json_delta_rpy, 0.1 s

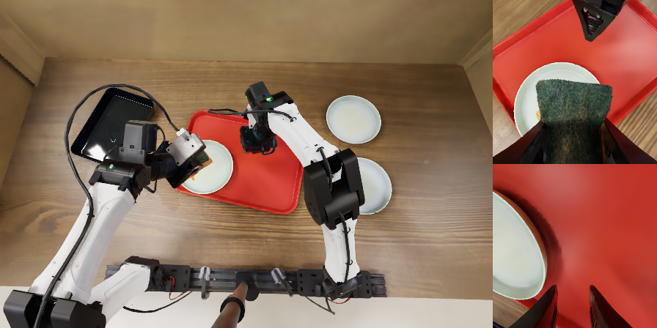R 375 -5 73, -9 31 -95, 16 -93 -32, 25. L 295 139 182, 40 -48 -78, -76 -65 1, 40. Camera 50 -14 874, 33 2 -94, 3 -100 -1

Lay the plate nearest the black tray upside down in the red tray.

{"right": {"position": {"x": -0.9, "y": 3.7, "z": -0.3}, "rotation": {"roll": 0.0, "pitch": 0.0, "yaw": 0.8}, "grip": 0.28}, "left": {"grip": 0.00}}
